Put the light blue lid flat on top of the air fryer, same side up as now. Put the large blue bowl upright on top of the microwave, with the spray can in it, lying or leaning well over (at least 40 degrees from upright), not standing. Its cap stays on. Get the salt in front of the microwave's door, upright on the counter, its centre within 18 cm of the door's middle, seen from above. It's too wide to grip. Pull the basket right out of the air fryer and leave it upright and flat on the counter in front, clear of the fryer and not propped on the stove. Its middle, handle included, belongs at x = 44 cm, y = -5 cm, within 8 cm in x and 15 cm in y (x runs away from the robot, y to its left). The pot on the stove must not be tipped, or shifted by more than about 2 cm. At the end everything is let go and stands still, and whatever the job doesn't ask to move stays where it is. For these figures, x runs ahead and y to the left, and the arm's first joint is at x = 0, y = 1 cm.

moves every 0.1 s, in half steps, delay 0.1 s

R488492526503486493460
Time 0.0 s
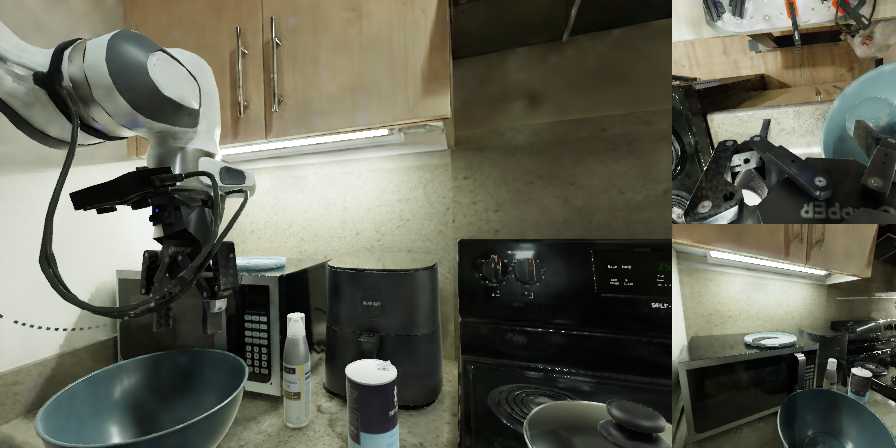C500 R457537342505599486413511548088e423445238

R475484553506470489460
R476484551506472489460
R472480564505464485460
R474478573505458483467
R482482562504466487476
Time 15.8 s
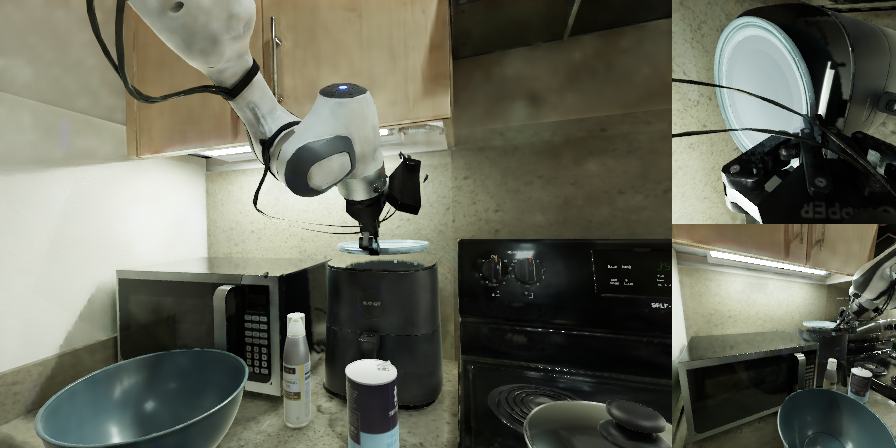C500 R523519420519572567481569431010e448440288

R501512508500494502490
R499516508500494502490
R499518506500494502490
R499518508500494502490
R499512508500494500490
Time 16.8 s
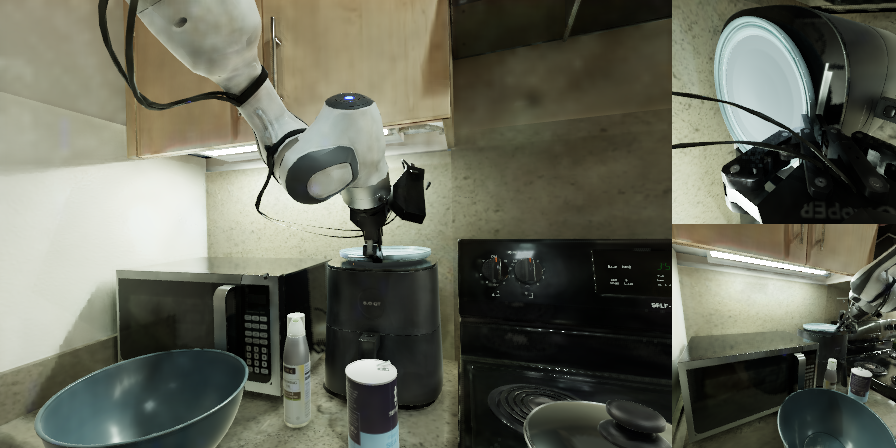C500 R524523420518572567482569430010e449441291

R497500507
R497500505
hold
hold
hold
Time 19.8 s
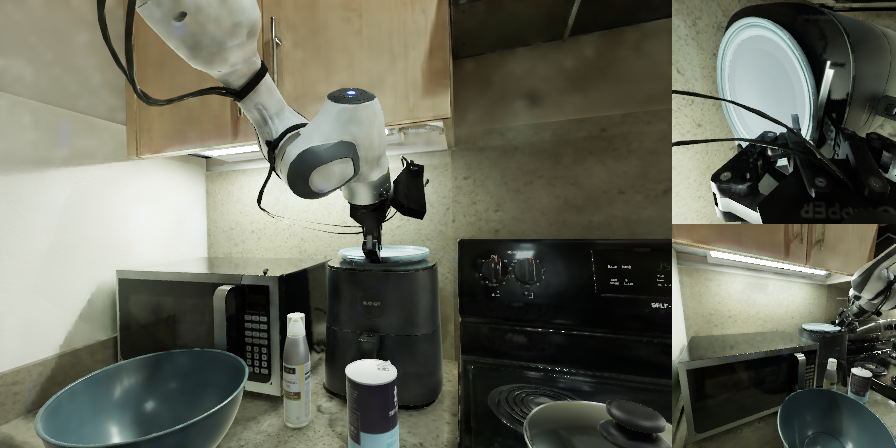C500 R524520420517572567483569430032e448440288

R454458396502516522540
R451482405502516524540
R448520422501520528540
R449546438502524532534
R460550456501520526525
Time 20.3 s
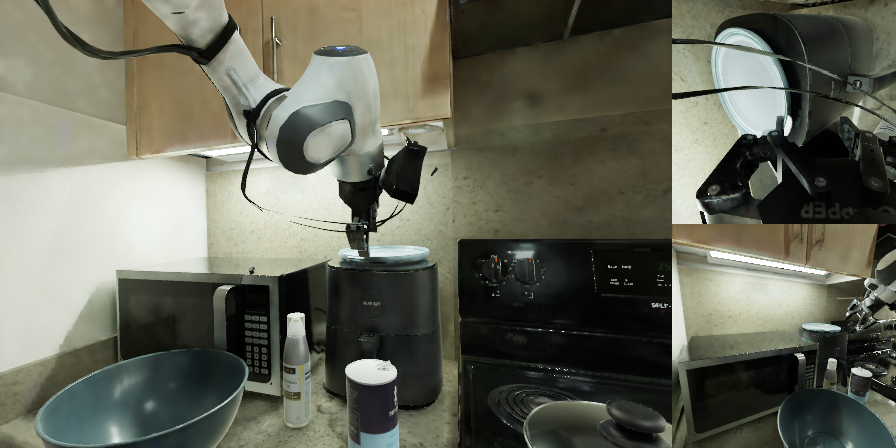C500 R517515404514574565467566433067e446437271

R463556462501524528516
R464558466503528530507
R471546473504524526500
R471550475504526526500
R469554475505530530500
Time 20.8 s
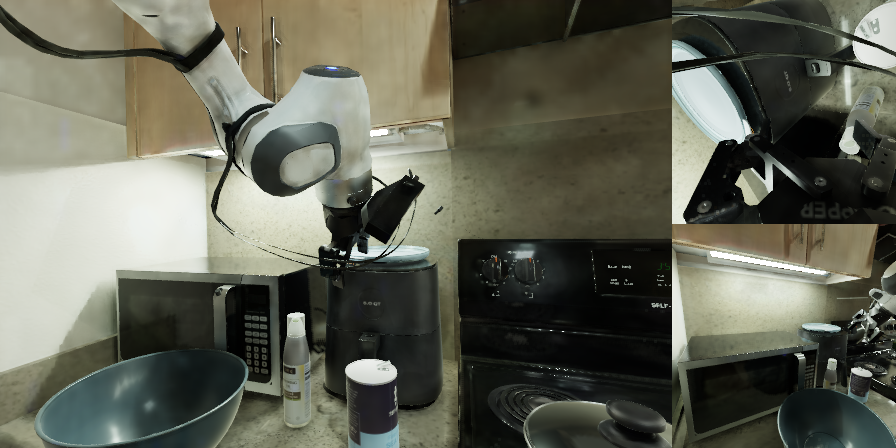C500 R509526397508578562448557436088e445437267

R477542482504526524500
R471550485504528524500
R468554489505532528500
R475544494506526521500
R475552496504528524500
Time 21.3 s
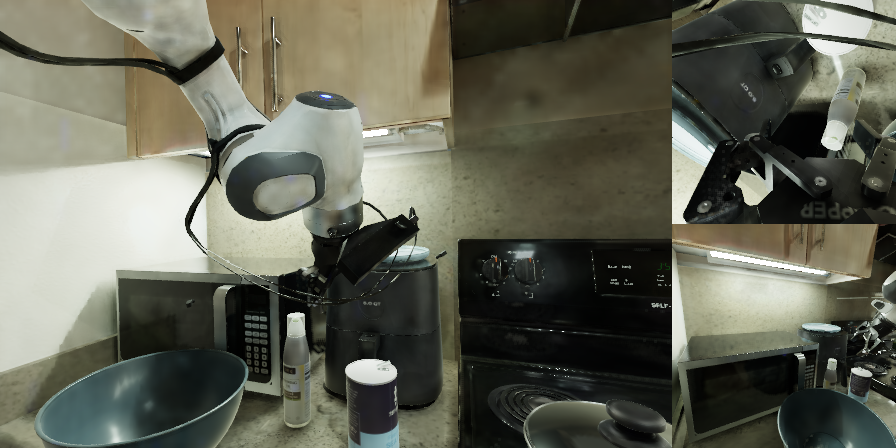C500 R501538392502579561427543447088e445437266

R477560496502532526500
R488552500501528520500
R486562502500530522500
R483570507500532524500
R491560508501526518500
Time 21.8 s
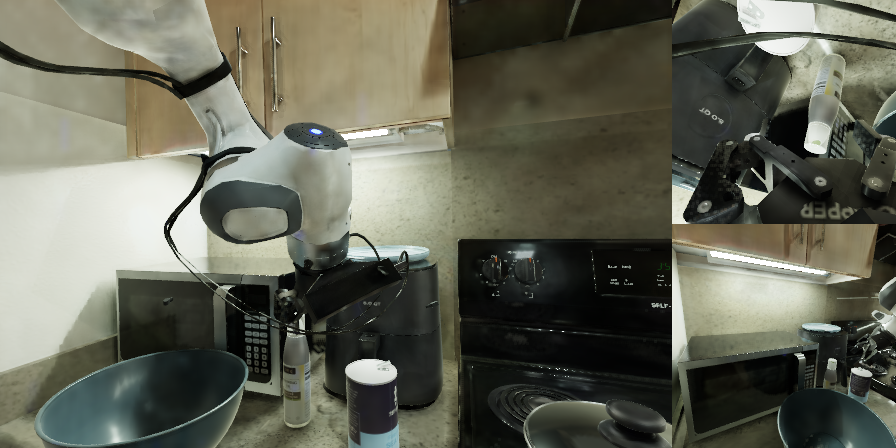C500 R493548390495578562412527460088e446437269

R492566512499526516500
R494562513499524516500
R497560517498524514500
R507542519499516508500
R508536521499512506500
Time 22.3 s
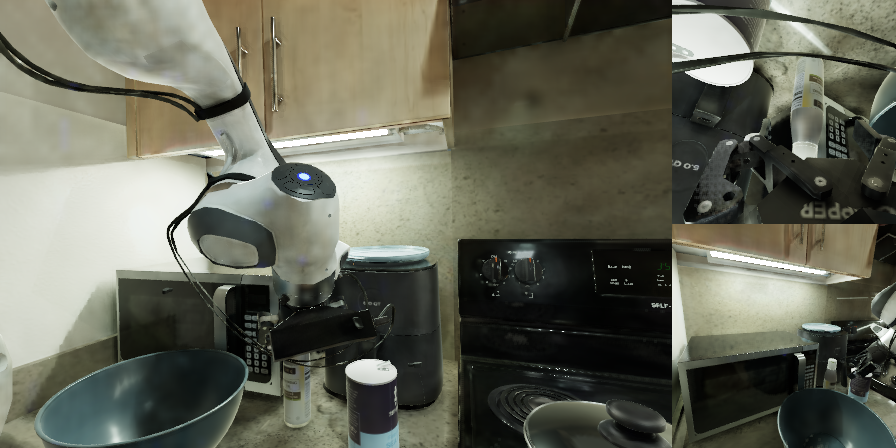C500 R486559389491578562404511473088e447438276

R508532523501512506500
R508530523503510506500
R508528521503510504500
R510526521500508502500
R511524518500506502500
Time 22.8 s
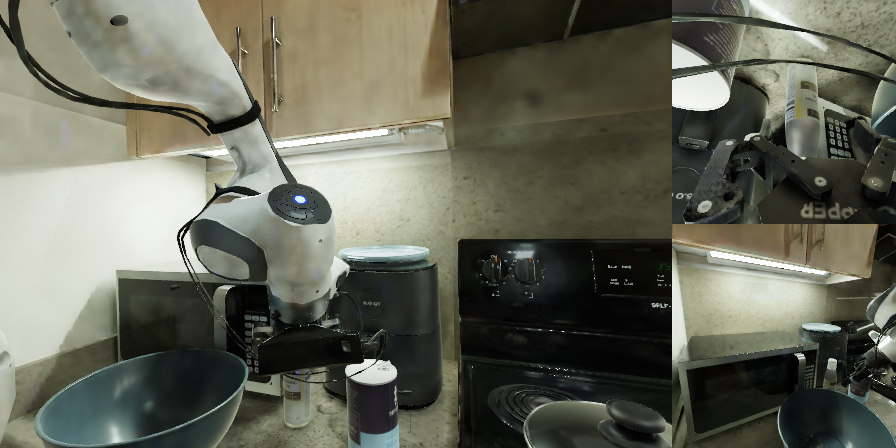C500 R483565390490577563402502481088e446439282

R511522518500506502500
R511522518502508502500
R511520518502508500500
R513516516
R515512516
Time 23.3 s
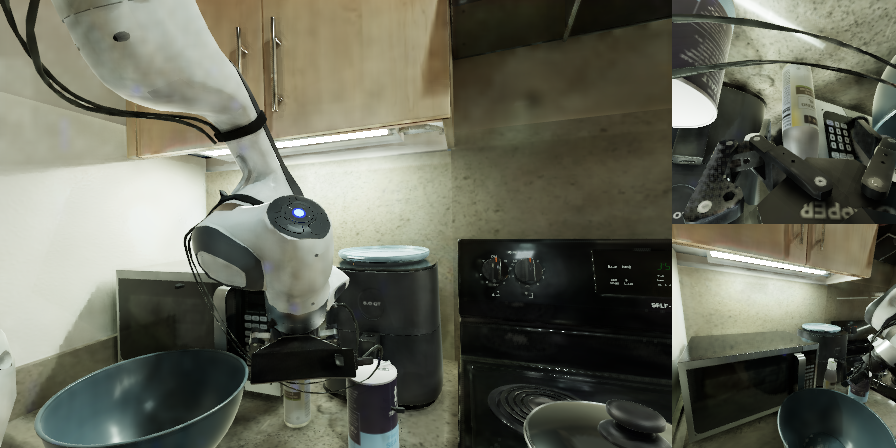C500 R482568391489577563401497486088e446439285

R517508515501500494500
R519506515501500494500
R519504513501500494500
R519506513501500494500
R516506511501500494500
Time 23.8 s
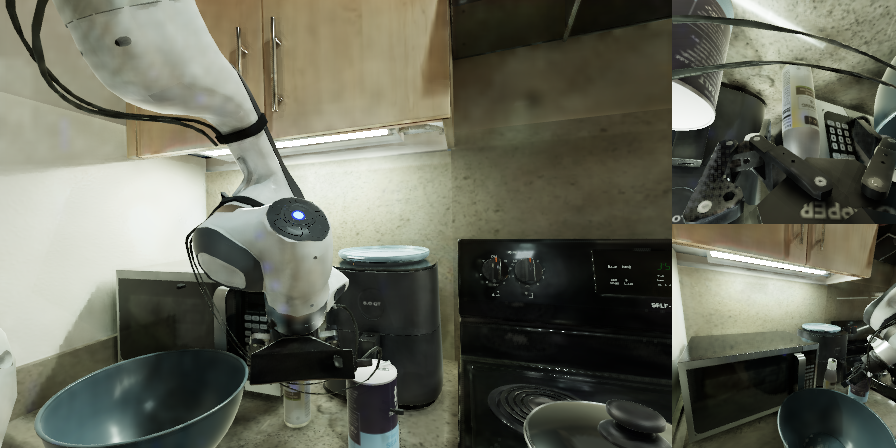C500 R482568392489577563401497486088e446439287

R513506506
R509504503
R504502501
hold
hold
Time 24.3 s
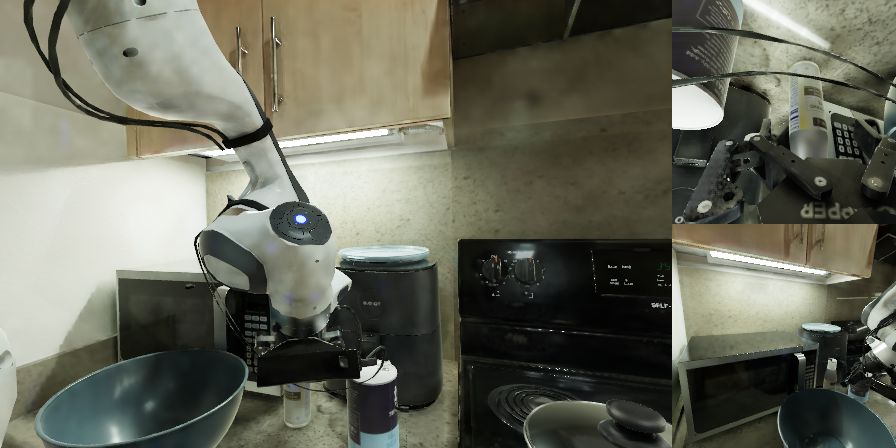C500 R484569393491577563401500486088e446440289

R498496498
R497496496
R497498496
R497498496
R497498496
R499498496
R499498496
R493508516
R486520535
R488520535
R491528544
R496532547
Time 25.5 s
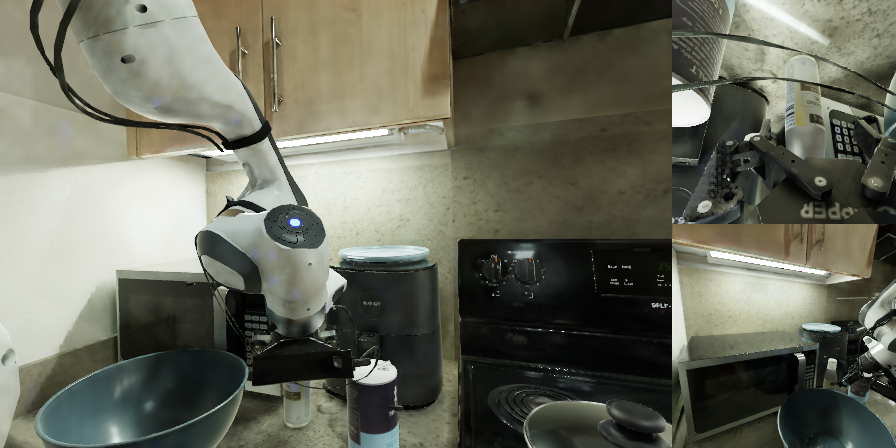C500 R482570396491576564401499486088e445441292

R496532549
R499528539
R498526535
R500522533
R499520531
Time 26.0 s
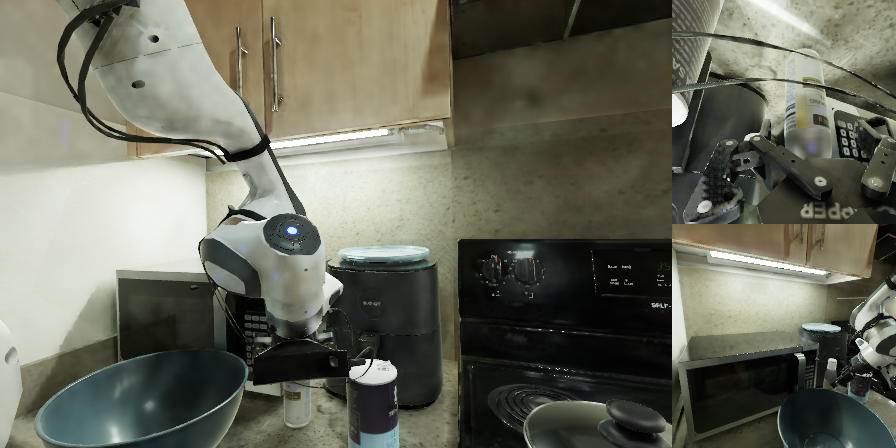C500 R481573402491577564401500486088e444443298

R497518531
R495520531
R495520531
R495520527
R496518521498498502460
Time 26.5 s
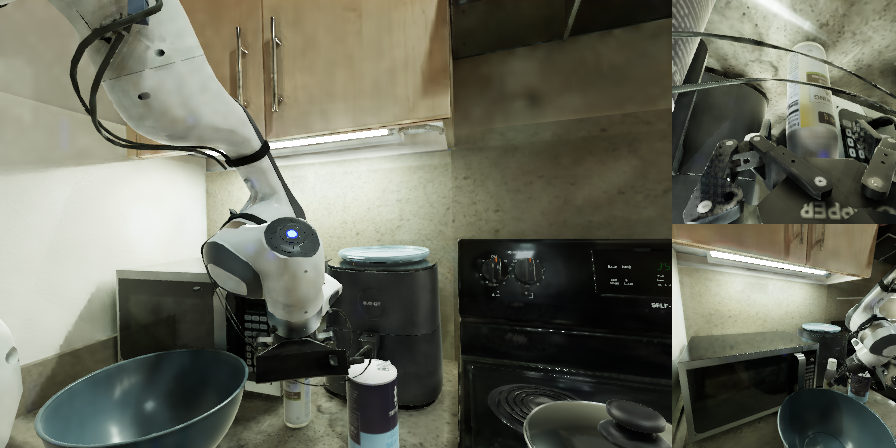C500 R481574405492577564401501486088e443444301

R497516517498498502460
R496514513501500504460
R496512511501500504460
R496512511501498504466
R495510509500498502476
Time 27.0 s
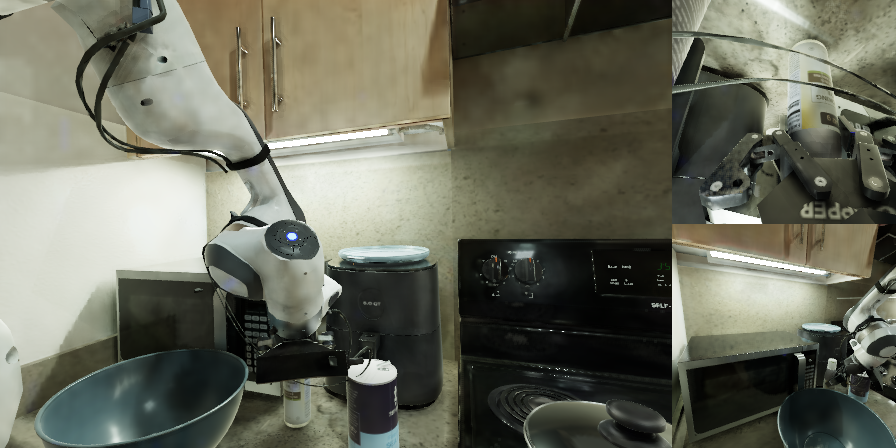C500 R481575407492577564401501487054e443445303

R497510507498498502479
R498510502498500502479
R500510498498500502479
R501510496
R501510494
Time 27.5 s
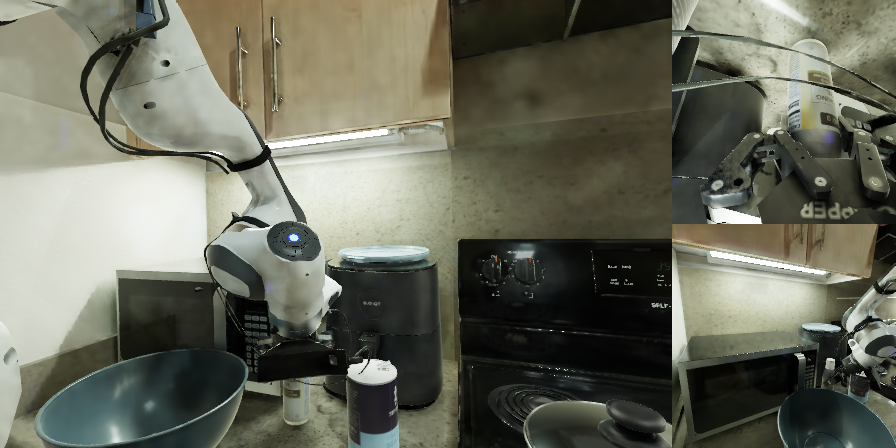C500 R481575408491576564401500486053e443445304

R499510494
R499510494
R499510494
R499510494
R499510494
R499510494
R499510494
R499510494
R499510494
R499510494
R499510494
R499510494
R499510494
R499510494
R499510494
R499476494
R499442494
R499408494
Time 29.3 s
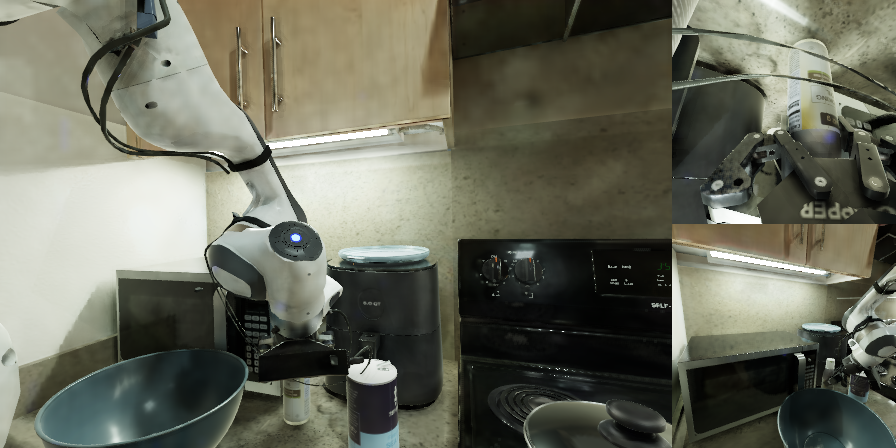C500 R481575408490577563401500485053e443445303

R499376494
R499350492506504499490
R496336489508504499490
R495336485508504499490
R495338483508504501490
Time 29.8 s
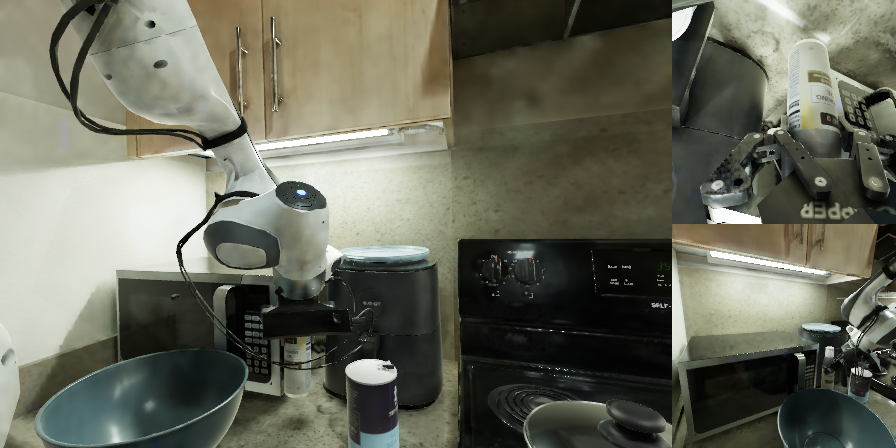C500 R481560410490579560401499484053e444441294

R495342481508504501490
R495346481510504500490
R491384481509504503490
R489420482509502503490
R491450481507502503490
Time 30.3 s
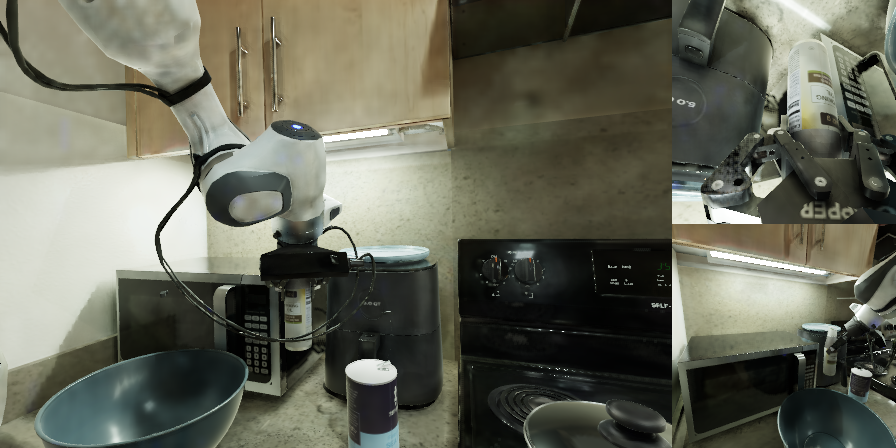C500 R482539410491578561401500485053e445438278

R491466485
R492468489
R494464491
R495466493506500501490
R497472492
